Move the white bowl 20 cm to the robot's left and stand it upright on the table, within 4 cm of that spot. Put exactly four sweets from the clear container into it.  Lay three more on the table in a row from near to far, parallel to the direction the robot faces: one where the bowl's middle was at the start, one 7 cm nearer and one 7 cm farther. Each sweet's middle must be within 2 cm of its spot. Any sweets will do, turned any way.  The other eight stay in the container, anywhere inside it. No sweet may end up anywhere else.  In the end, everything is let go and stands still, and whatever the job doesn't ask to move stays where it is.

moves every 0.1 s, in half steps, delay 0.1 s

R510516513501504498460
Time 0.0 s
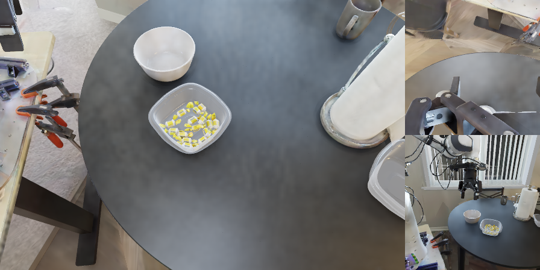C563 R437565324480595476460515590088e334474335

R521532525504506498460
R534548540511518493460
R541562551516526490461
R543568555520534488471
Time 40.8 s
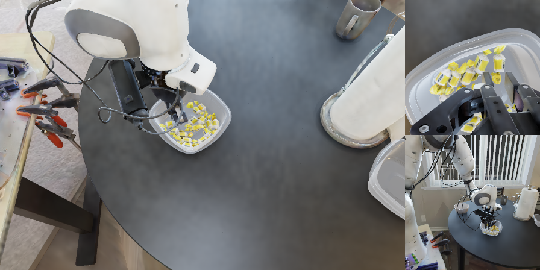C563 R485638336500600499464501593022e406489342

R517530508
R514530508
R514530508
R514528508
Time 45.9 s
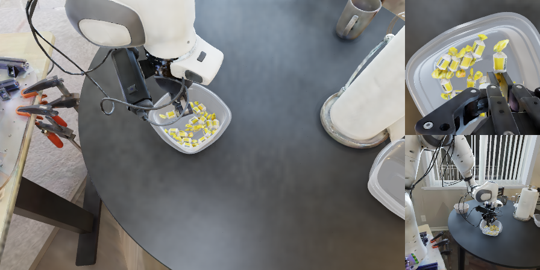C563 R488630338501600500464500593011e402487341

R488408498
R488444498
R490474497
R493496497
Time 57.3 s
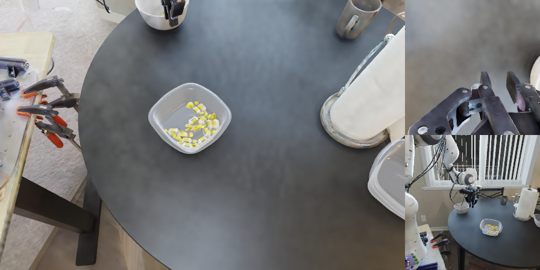C563 R482616395500600498452502588026e394484354

R521498420506486499500
R520496421506488499500
R520496421506488499500
R520496421506488499500
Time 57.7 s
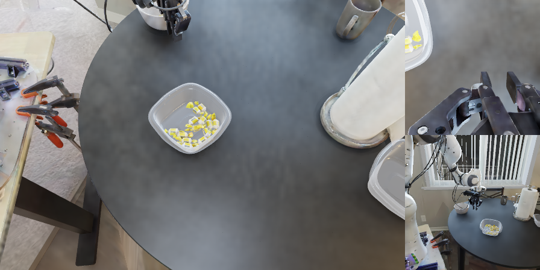C563 R484616382500600497448502585026e394483350

R522496422506486499500
R523496421506486499500
R523496421506488499500
R524496422506488499500
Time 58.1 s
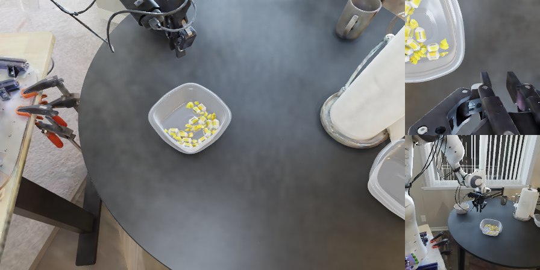C563 R487616369500600497443502582026e394482346

R524498422506488499500
R526498420506486499500
R526498423506486499500
R521498448506490499500
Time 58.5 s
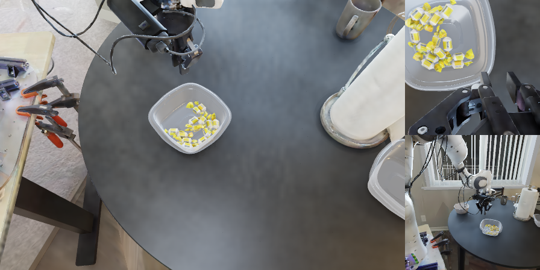C563 R489616356500600497439502580026e394482343

R522498454506492499500
R521498461506492499500
R523498462506492499500
R524498468506494499500
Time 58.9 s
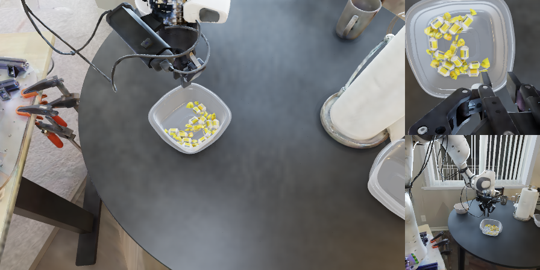C563 R490616347500600497437502578026e395482341

R524500473506496499500
R525500479506496499500
R525500482506496499500
R527500483506496499500
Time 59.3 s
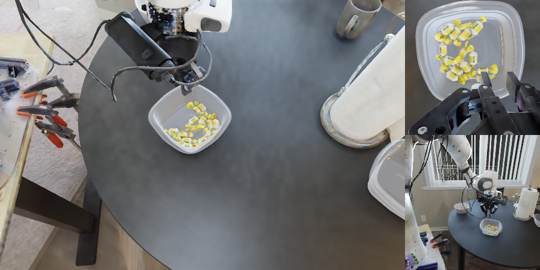C563 R491616343499600497436502577026e395482339

R527500483506496499500
R528500481506496499500
R528500481506496499500
R527500489
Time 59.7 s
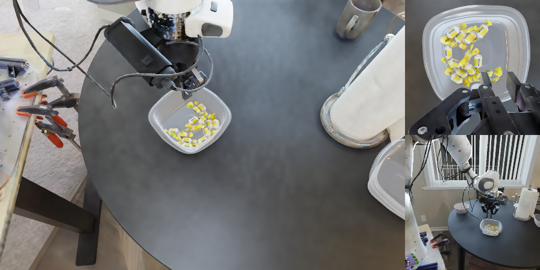C563 R491616340500600498436502577026e395482339

R525502494
R526502500
R524502502
R524502502
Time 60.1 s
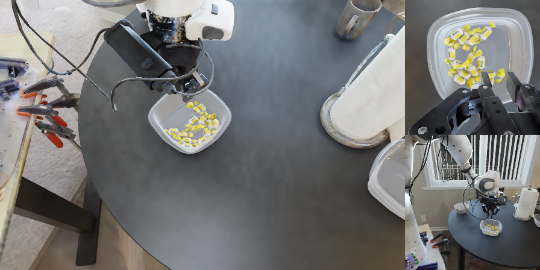C563 R491616338500600498436502576026e395482338

R524502502
R522504502
R516506500
R507506501
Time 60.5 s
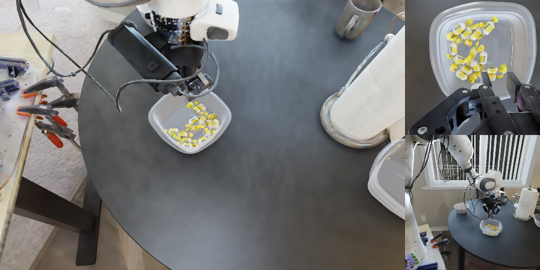C563 R494615338501600500435501576026e396483338

R502504501
R497500503
R495498503
R495496503
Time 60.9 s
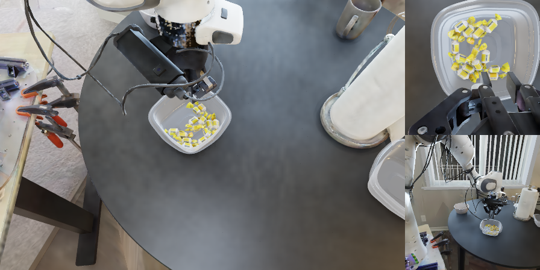C563 R495617338500600500434500576026e398484338

R496496502
R496496502
R496496499
R496496499
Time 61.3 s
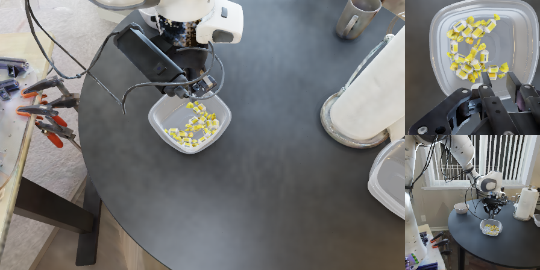C563 R495616339500600500434500575026e398484338

R496496499
R497496500
R497496500
R497496500
R497496500
R497498500
hold
R497500500
R496502502
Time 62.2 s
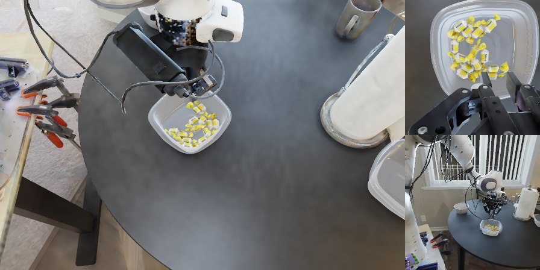C563 R495616339500600500434500575026e398484338

R497502500
R497522500
R500542500
R503564500
R513582500
R517594501
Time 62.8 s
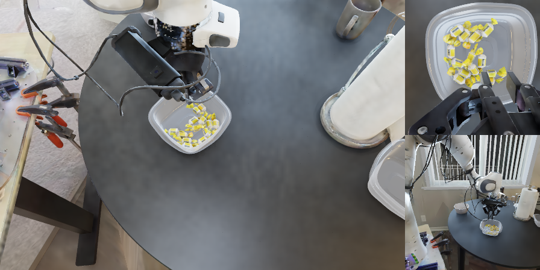C563 R493619338498600500435499576026e399484338

R520598501
R522578502
R523570503
R525560504
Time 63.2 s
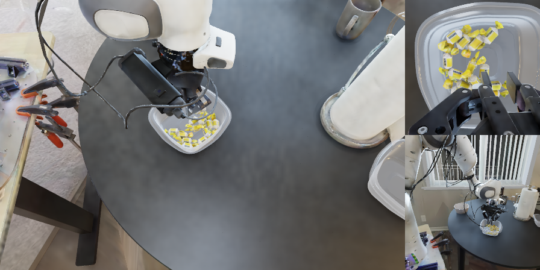C563 R492630338497600500435499576026e405488339

R526554506
R526548506
R526542506
R528538507
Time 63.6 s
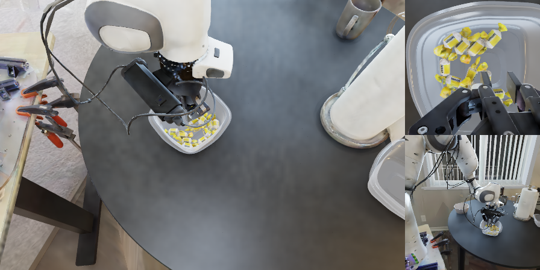C563 R492636338498600499435499576026e408491339

R528534507
R526532506
R525530507
R523530506
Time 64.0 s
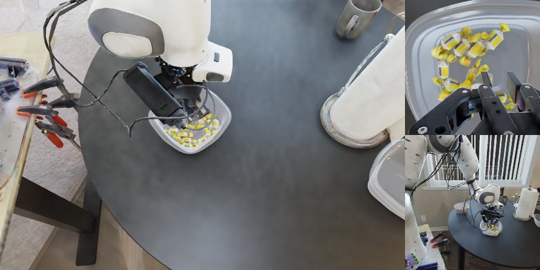C563 R492638338498600499435499576026e409492339

R522530508
R521530506
R519532508
R521528506
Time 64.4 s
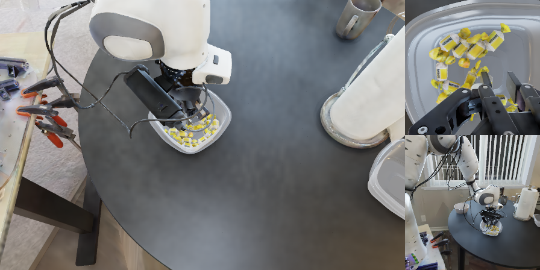C563 R492640338498600499435499576026e410493339

R521524506
R521520506
R522518505
R522518505
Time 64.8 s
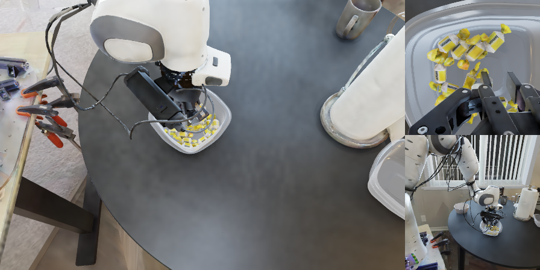C563 R492641338498600499435499576026e411494339

R519516505
R514514501
R509512502
R503512500
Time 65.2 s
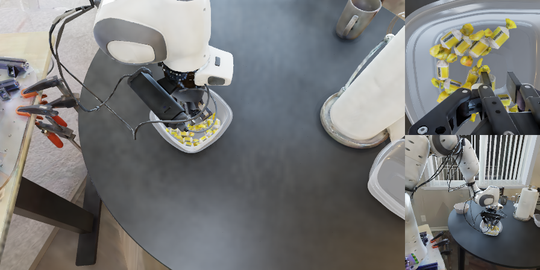C563 R494642339500600500435500576026e412495339

R499508502
R496504502
hold
R498496499
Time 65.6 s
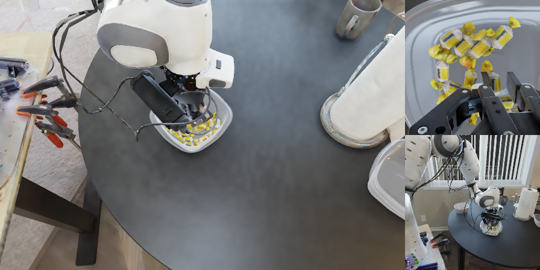C563 R494644339500600500435500576026e413496339

R498496499
R498496499
R498496499
R498496499
R498496499
R498496499
R498496499
R498496499
R498496499
R498496499
R498496499
R498496499
R497496500
R497496500
R497496500
R497496500
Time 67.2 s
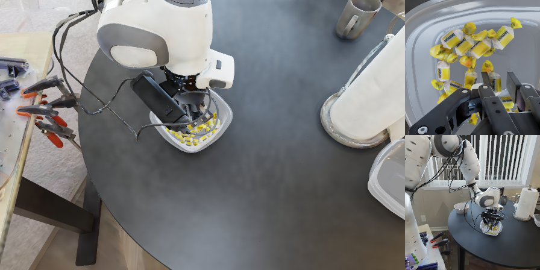C563 R495644339500600500435500576026e413496339

R497496500
R497498500
R497498500
R494500501
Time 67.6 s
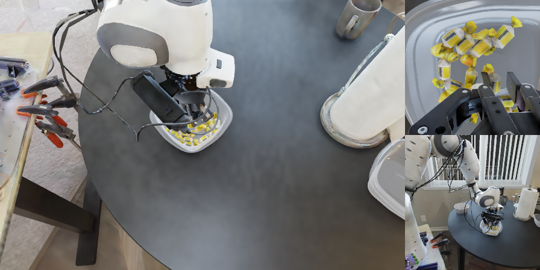C563 R495643339500600500435500576026e413496339

R494500501
R494500501499500502475
R494500501499500502475
R496500502499500502477
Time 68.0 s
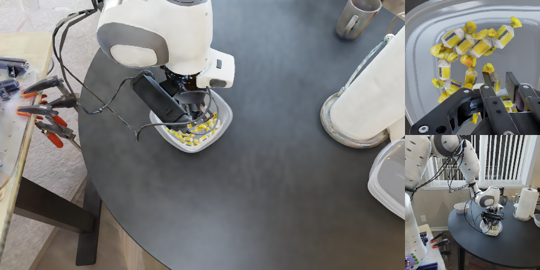C563 R495643339500600500435500576019e413496339

R497500500500500500486
R497500500500500500486
R497500500500500500486
hold
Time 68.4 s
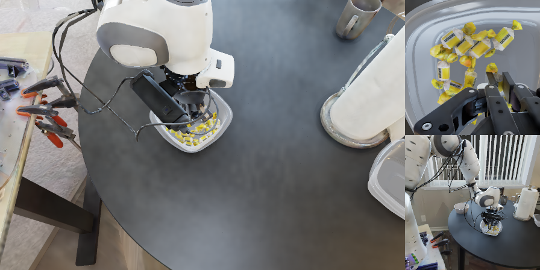C563 R494643339500600500435500576014e413495339

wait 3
R502480501
R503462500
R503428500
R500400500
R498382499
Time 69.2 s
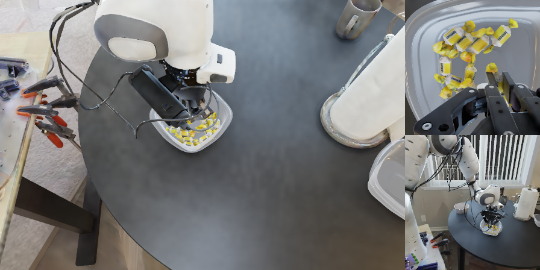C563 R495638339500600500435499576014e410493339

R495372496
R494390495
R493408492
R493446489
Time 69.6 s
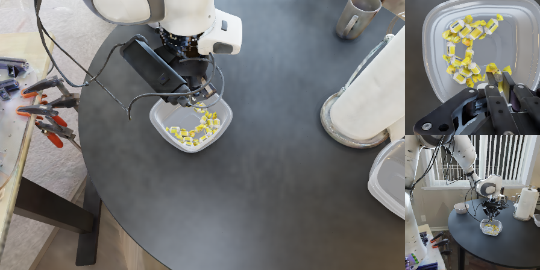C563 R495621340500600502434499575014e401486338

R496476489
R497498487
R500506487
R503506487
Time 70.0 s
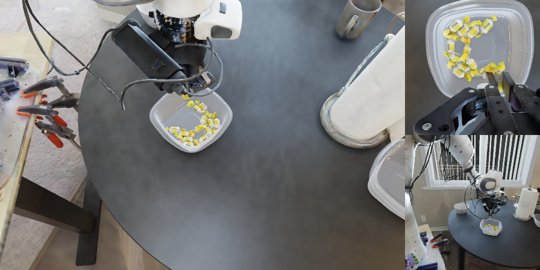C563 R494615340500600502434498575014e397483338

R504504488
R506504489
R506504492
R505504497
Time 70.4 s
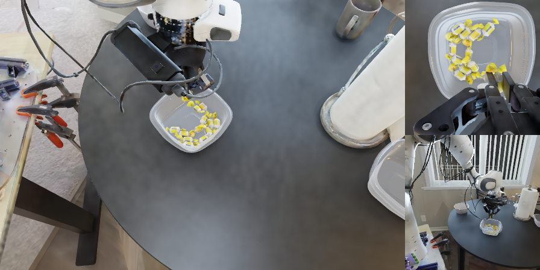C563 R494616339500600501434499575014e397483338

R506504499
R506504502
R506504502
R506504502
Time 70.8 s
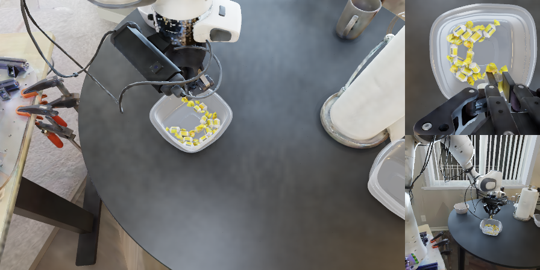C563 R494616338500600500435500576014e397483338

R506502502
R506500502
R507500501
R506500502
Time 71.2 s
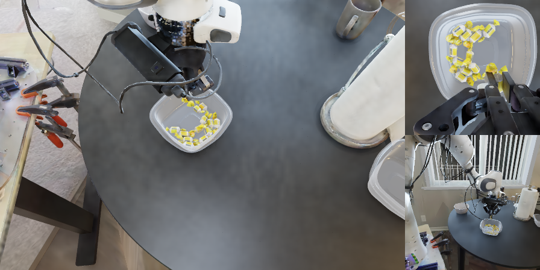C563 R494616339499600500435500576014e397483338

R504500501
hold
hold
hold
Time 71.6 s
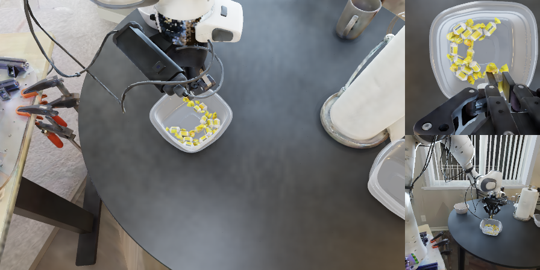C563 R495616339500600500435500576014e397483338

hold
R494500523
R488500547
R482500570
R475498585
R470498591
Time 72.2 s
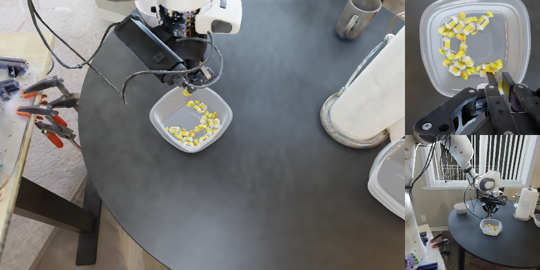C563 R494616345500600500435500576014e397484340

R464498592
R462496588
R461494587
R462492585
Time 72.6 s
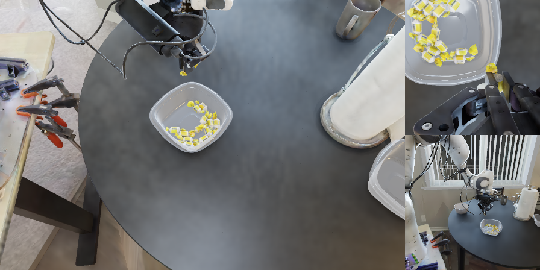C563 R492617359499600500435499576014e397484344

R462492585
R462490585
R461490584
R461490584
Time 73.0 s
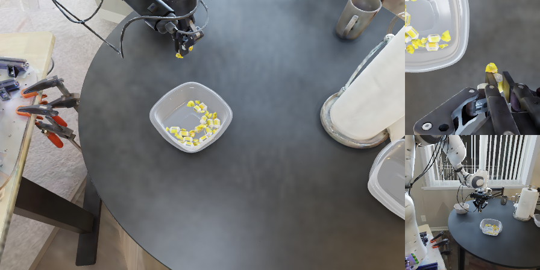C563 R489617373499600500435499576014e396484347

R462490582
R463488584
R466488583
R468488585
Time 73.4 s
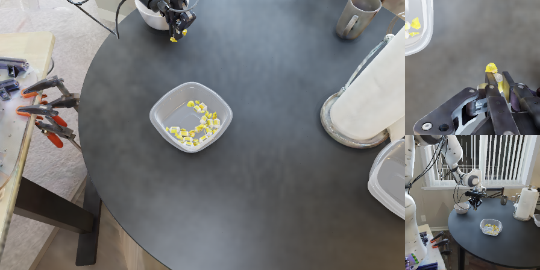C563 R484617386499600500435499576014e395484351

R472488585
R474490587
R475492588
R475496588
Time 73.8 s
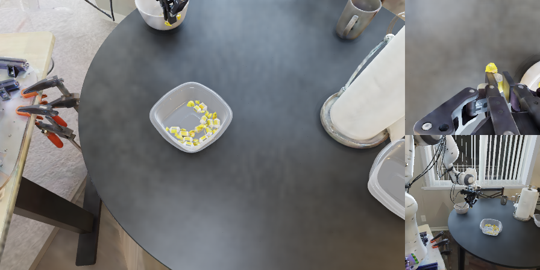C563 R480616400500600500435500576014e394484354

R477498589
R478500588
R478500588
R476504586
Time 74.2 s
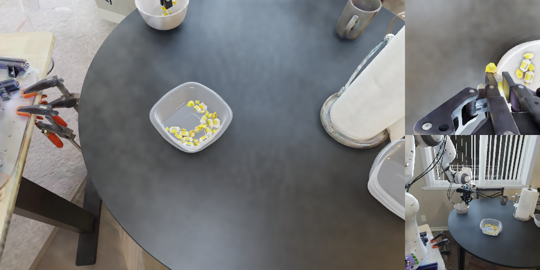C563 R477615413501600501435500576014e394485358

R475508585
R475520582
R477532579
R482554560
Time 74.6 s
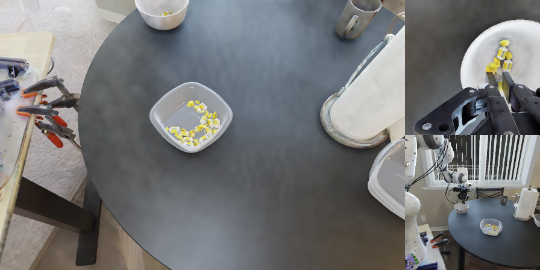C563 R474617426502600501435500576014e395487363

R488570544
R496558525
R503558515
R505552509
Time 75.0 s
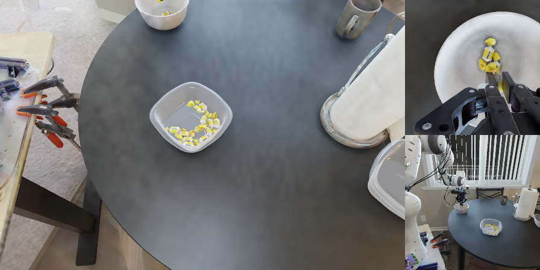C563 R471625433500600499435500576014e399492368

R505544507
R503540505
R503534505
R505528504
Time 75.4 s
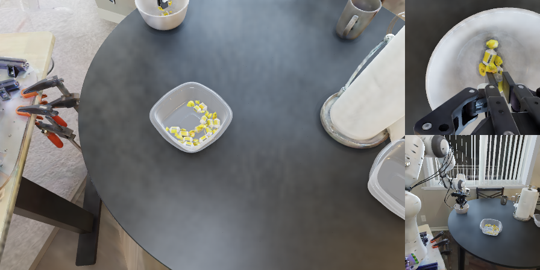C563 R471632433499600499435500576014e402496370

R503524503
R503520503
R503520503
R503520503
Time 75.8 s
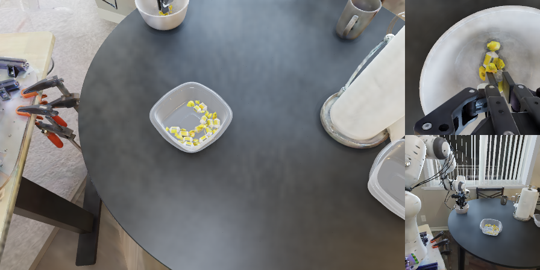C563 R471636433499600500435500576014e404498371

R503520503
R504514501
R504508501
R503502503
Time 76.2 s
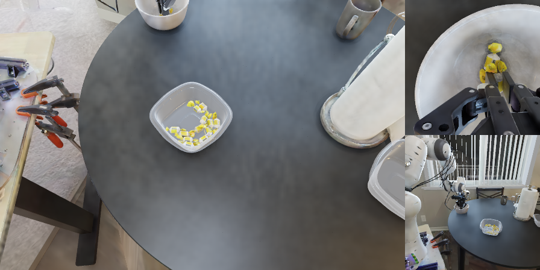C563 R471639433499600500435500576014e405499371

hold
hold
hold
hold
hold
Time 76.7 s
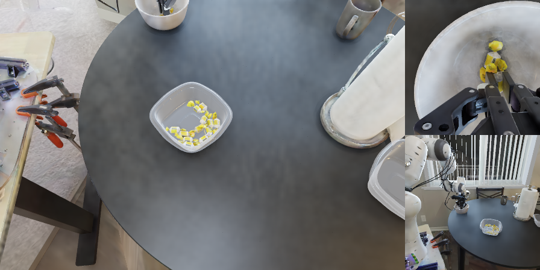C563 R472639434500600500435500576014e405499371

hold
R498498499500500500514
R498496499500500500512
R498480499500500500512
R498462499
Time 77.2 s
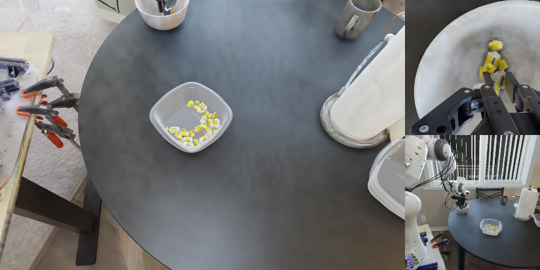C563 R472639434500600500435500576024e405499371

R500420497
R498382493
R496372473
R494378454496502505500
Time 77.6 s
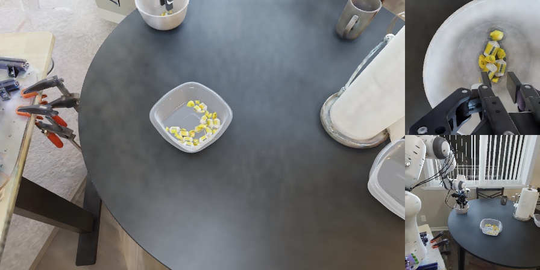C563 R474631435502600501435501576026e403496370

R493406430498504506500
R492436411499504507500
R491462400501502508500
R490476394501502508500
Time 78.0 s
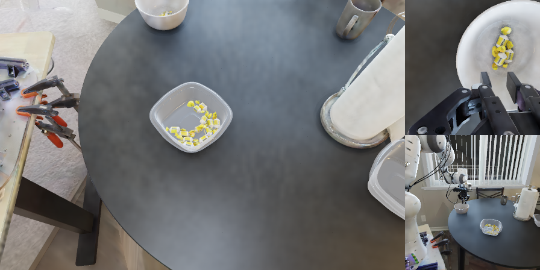C563 R478618428504600499437503578026e398490364

R490484394501502508500
R490486397502502507500
R491486403502500507500
R494484405503500505500
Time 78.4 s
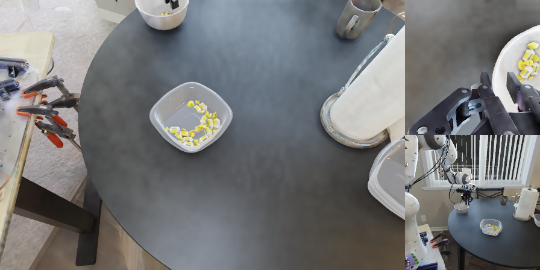C563 R481617413502600498439503579026e397487359

R496484407505500504500
R497486408505500504500
R497486408506500502500
R499488409506502502500
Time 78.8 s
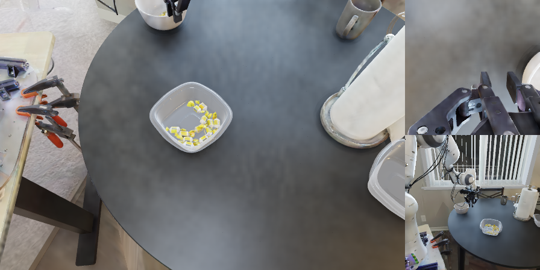C563 R484617400501600497441503580026e396485355

R498488411506502502500
R499488412506502502500
R499488412506500502500
R501488413506500502500
